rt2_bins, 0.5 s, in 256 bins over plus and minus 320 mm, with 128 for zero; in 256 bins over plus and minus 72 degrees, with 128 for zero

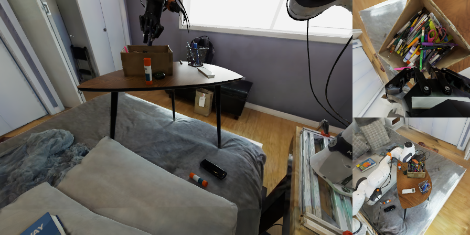R 833 35 142, 29 9 -95, -96 7 -28, 23. Camera 292 564 241, 46 -67 -58, -81 -58 3

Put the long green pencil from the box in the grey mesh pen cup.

0 130 131 111 127 127 128 185
